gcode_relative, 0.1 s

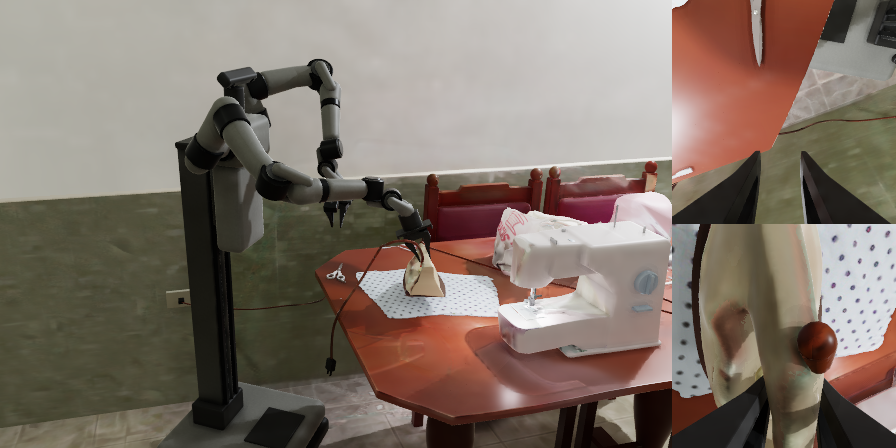R 593 -55 129, 39 -1 -92, 87 33 37, 26. L 266 126 125, 0 -1 -100, -99 -15 0, 25. Camera 905 -1661 818, -32 88 -34, 94 34 0

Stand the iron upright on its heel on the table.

T1 G91 G1 X1.8 Y-3.6 Z1.8 A0.6 B0.2 C-1.0 S0.0
T2 G91 G1 X0.0 Y0.0 Z0.0 A0.0 B0.0 C0.0 S26.5
